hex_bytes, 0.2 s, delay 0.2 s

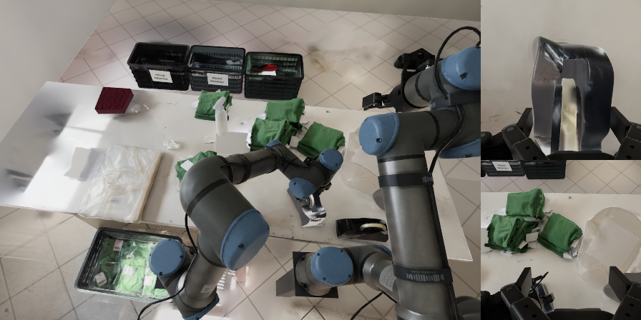R 422 551 515, 4 86 50, 100 0 -8, 87. L 306 1002 422, -1 100 -1, 95 1 32, 84. Camera 1865, 1 86 52, 100 -1 0

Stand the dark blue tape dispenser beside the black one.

8008008008008008000007FE7FB8018008008007CA
